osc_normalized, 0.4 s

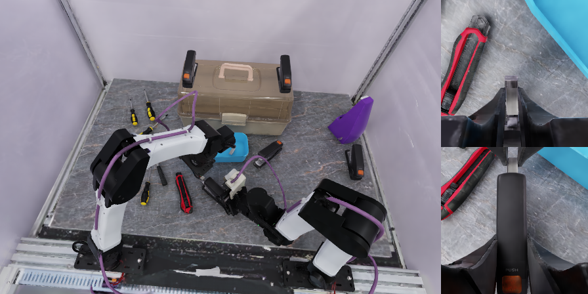R 219 -8 49, 58 75 -32, 79 -61 0, 29. L 290 80 56, 23 36 -90, 78 -62 -4, 11. Camera -127 -19 854, 55 3 -83, 7 -100 1

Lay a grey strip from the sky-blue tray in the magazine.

[0.000, 0.000, 0.000, 0.000, 0.000, 0.000, 1.00, 0.004, 0.003, 0.001, 0.000, 0.000, 0.000, 1.00]
